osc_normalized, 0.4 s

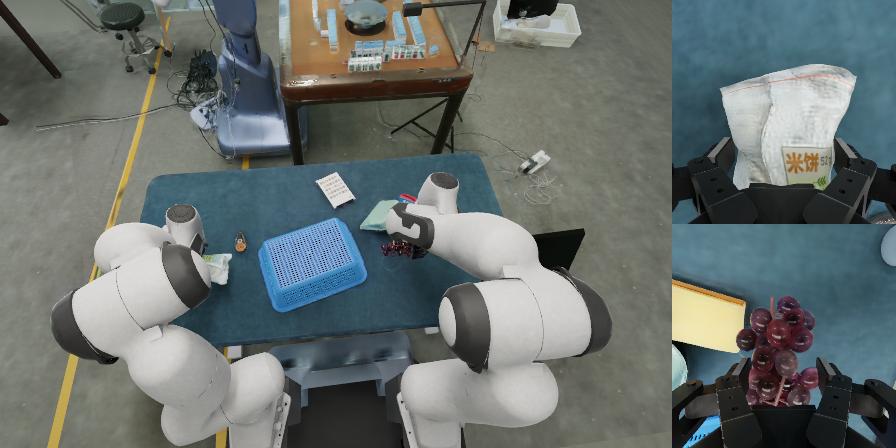R 432 -233 134, -9 9 -99, -98 -16 8, 54. L 415 487 74, -4 24 -97, 99 -15 -7, 80. Camera -32 4 1146, 48 0 -88, -2 -100 -2

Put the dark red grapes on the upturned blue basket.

[0.074, 0.431, 0.143, -0.101, -0.037, 0.770, 0.67, 0.000, 0.001, 0.044, 0.000, 0.000, 0.000, -0.87]
